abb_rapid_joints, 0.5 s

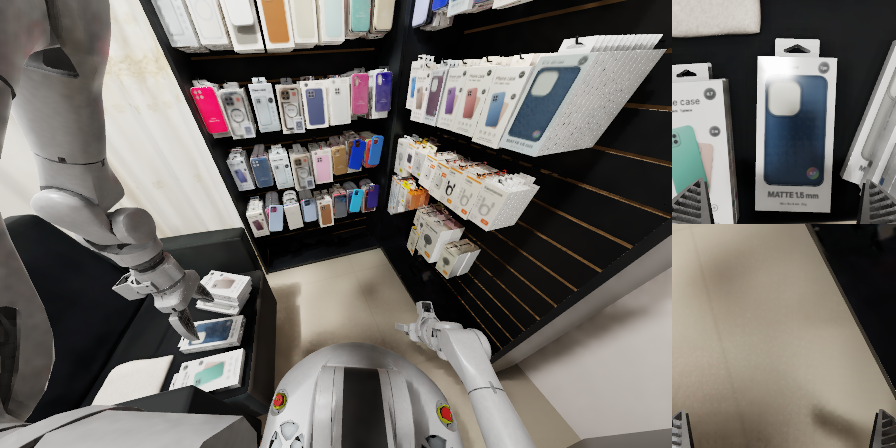R joints -67 0 0 -101 0 -56 0, 420 -229 -168, 48 0 -88, -1 -100 -1, 119. L joints -83 4 -135 -124 108 33 6, 281 457 142, -1 0 -100, 98 21 -1, 102. Base. Head 4 39. Camera 38 28 683, 78 8 -62, 6 -100 -5
T_ROB_R: MoveAbsJ [-67.1,0.5,0.4,-101.3,0.4,-55.6,-0.2], vmax, fine, tool0;
T_ROB_R: g_MoveTo 118.9;
T_ROB_L: MoveAbsJ [-83.4,4.1,-135.1,-124.3,108.5,32.5,5.7], vmax, fine, tool0;
T_ROB_L: g_MoveTo 101.6;
Set_base [0.0,0.0,0.0];
Set_head [4.3,38.6];

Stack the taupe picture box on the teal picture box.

T_ROB_L: MoveAbsJ [-76.0,9.2,-139.3,-95.6,113.2,40.4,16.8], vmax, fine, tool0;
T_ROB_L: g_MoveTo 102.9;
